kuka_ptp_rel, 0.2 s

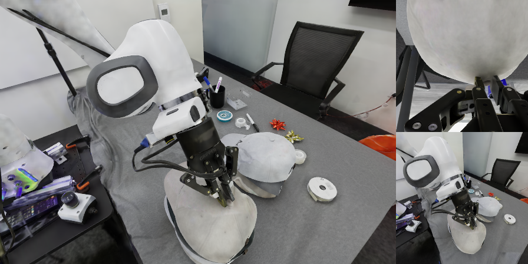R joints -15 23 -39 -118 -29 163 66, 412 -567 252, 2 -58 -82, 100 1 1, 17. Camera 265 -715 617, 40 63 -67, 81 -58 -6

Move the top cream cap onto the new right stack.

PTP_REL {A1 0.69, A2 -2.25, A3 1.79, A4 3.78, A5 1.96, A6 -4.77, A7 -3.33}
GRIP(0.3)
